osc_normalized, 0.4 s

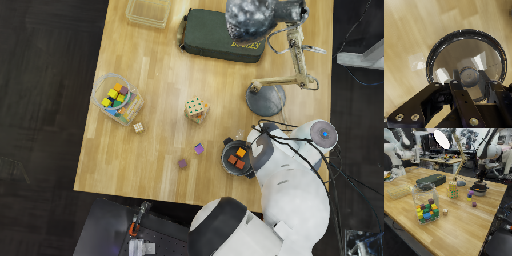R 535 -256 54, 0 0 -100, 18 98 0, 28. Camera 311 3 1109, 19 6 -98, 31 -95 0

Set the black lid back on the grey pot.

[-0.066, 0.139, 0.492, 0.000, 0.000, 0.000, 0.99]
